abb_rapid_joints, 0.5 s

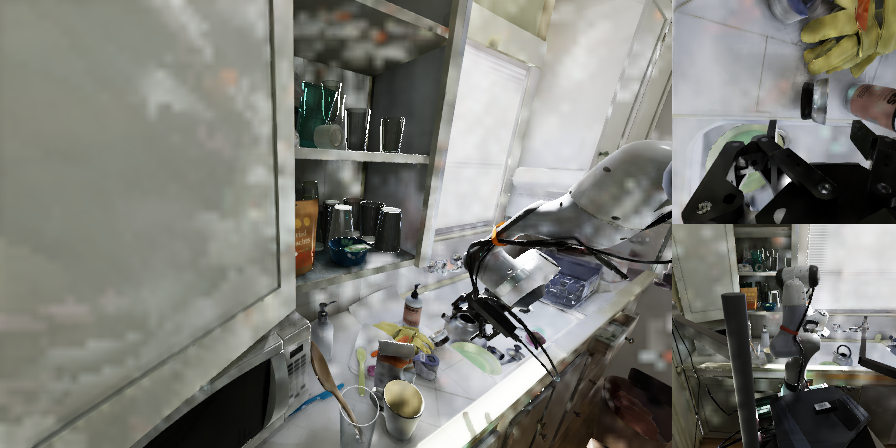R joints 1 8 -33 -143 73 163 -3, 428 -296 296, 43 -2 -90, 90 -11 43, 76. Camera 298 494 827, 65 -71 -27, -73 -69 4
MoveAbsJ [0.9,8.2,-33.1,-143.3,73.1,162.7,-3.1], vmax, fine, tool0;
g_MoveTo 75.8;

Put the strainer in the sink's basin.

MoveAbsJ [0.7,15.1,-32.0,-137.7,80.2,159.3,-7.1], vmax, fine, tool0;
